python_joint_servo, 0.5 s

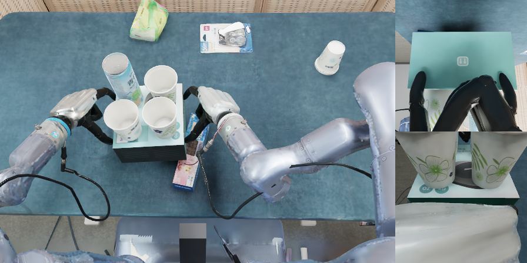R joints 72 -95 17 -110 -9 77 -26, 376 30 149, -7 81 -58, 100 9 1, 104, tips -26 68 140, -31 156 140, -36 73 93, -45 82 71, -59 80 60. L joints -56 -66 15 -120 39 75 4, 365 210 152, 7 -82 -56, 100 7 1, 103, tips 36 65 139, 43 156 134, 41 79 82, 53 86 66, 65 83 53. Camera -5 -12 857, 44 2 -90, 3 -100 -1
right.servo_j([1.260, -1.656, 0.303, -1.924, -0.155, 1.347, -0.450])
right.gripper.move(0.104)
right.move_thumb(-0.026, 0.068, 0.140)
right.move_index(-0.031, 0.156, 0.140)
right.move_middle(-0.036, 0.073, 0.093)
right.move_ring(-0.045, 0.082, 0.071)
right.move_little(-0.059, 0.080, 0.060)
left.servo_j([-0.979, -1.159, 0.270, -2.097, 0.677, 1.312, 0.077])
left.gripper.move(0.103)
left.move_thumb(0.036, 0.065, 0.139)
left.move_index(0.043, 0.156, 0.134)
left.move_middle(0.041, 0.079, 0.082)
left.move_ring(0.053, 0.086, 0.066)
left.move_little(0.065, 0.083, 0.053)

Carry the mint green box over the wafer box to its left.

right.servo_j([1.455, -1.873, 0.429, -1.680, -0.056, 1.334, -0.493])
left.servo_j([-0.853, -1.096, 0.351, -1.866, 0.988, 1.181, -0.195])
